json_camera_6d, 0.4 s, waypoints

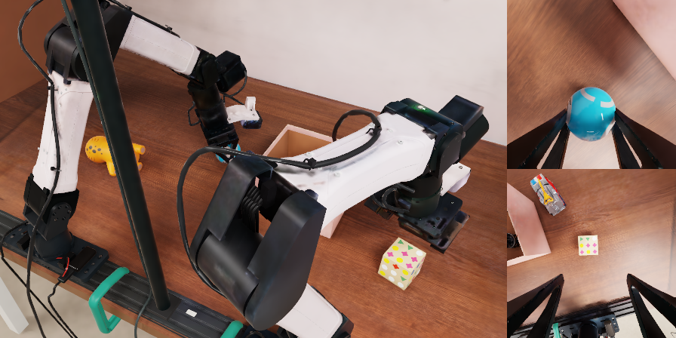R 246 91 711, 25 53 81, 72 46 -52, 84. L -64 -42 1078, 22 69 69, 29 62 -73, 49. Camera 717, 0 -75 -66
{"right": {"position": [0.246, 0.091, 0.711], "rotation": [0.652, -0.711, 0.263, 0.716, 0.462, -0.524], "gripper": 0.084}, "left": {"position": [-0.064, -0.042, 1.078], "rotation": [0.931, -0.359, 0.060, 0.288, 0.624, -0.726], "gripper": 0.049}}

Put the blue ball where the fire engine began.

{"right": {"position": [0.246, 0.091, 0.711], "rotation": [0.653, -0.709, 0.265, 0.714, 0.460, -0.528], "gripper": 0.084}, "left": {"position": [-0.064, -0.044, 1.079], "rotation": [0.930, -0.364, 0.058, 0.290, 0.625, -0.724], "gripper": 0.088}}
